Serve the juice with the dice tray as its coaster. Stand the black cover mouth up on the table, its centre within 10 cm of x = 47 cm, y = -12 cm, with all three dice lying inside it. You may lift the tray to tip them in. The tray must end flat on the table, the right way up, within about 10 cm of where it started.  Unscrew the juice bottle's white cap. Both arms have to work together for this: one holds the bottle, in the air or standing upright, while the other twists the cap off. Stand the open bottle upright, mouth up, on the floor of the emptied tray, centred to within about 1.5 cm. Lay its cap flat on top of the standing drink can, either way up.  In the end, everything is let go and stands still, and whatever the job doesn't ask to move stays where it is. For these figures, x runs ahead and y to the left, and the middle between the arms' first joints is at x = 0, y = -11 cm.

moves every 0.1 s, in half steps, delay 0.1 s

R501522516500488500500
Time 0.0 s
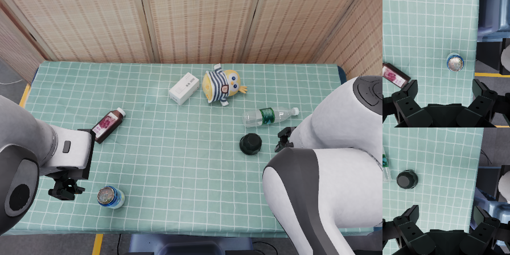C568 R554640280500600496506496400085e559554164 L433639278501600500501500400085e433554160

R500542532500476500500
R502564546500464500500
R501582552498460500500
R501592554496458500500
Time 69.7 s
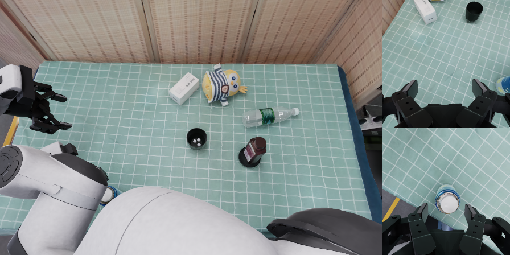C568 R426669271500600503586499551058e527557226 L407651324546587518535501406085e425548213

R519494487492496500500
R517494489494496500500
R514494491
R510492492
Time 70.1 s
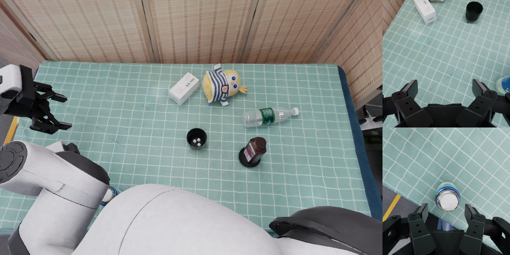C568 R428669270500600499585501553058e527557226 L407651324546587518535501406085e425548213

R508492494
R504494496
R502496498
hold
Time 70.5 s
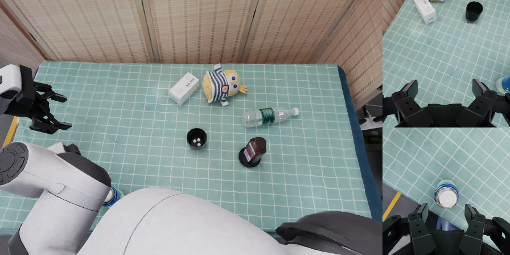C568 R429668269500600500585500553058e528556225 L407651324546587518535501406085e425548213

hold
R498504502
R496504502
R496502502
R496502502
R496502502
R496502502
R496502502
R496502502
R496502502
R496502502
R496502502
R496502502
R496502502
R496502502
R496502502
R494500502
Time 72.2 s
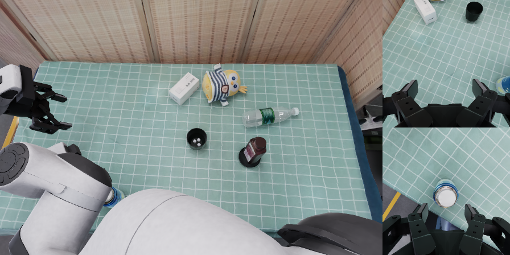C568 R429668269500600500585500553058e529556225 L407651324546587518535501406085e425548213

R494500502
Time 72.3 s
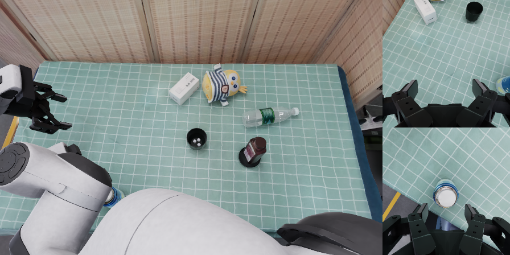C568 R429668269500600500585500553058e528556225 L407651324546587518535501406085e425548213

done
